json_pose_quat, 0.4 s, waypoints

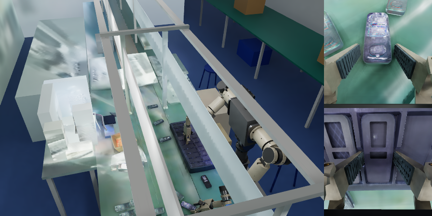R 414 -239 44, 4 5 -100, -2 100 5, 50. L 561 402 5, 53 -46 -71, -65 -76 0, 56. Camera 1052 1438 1777, -19 -77 -60, -97 24 0
{"right": {"position": [0.414, -0.239, 0.044], "rotation": [0.021, -0.012, 0.999, 0.023], "gripper": 0.050}, "left": {"position": [0.561, 0.402, 0.005], "rotation": [0.134, 0.866, -0.322, 0.358], "gripper": 0.056}}

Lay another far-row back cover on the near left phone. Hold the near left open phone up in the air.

{"right": {"rotation": [0.021, -0.013, 0.999, 0.022], "gripper": 0.033}, "left": {"rotation": [0.135, 0.866, -0.322, 0.359], "gripper": 0.033}}
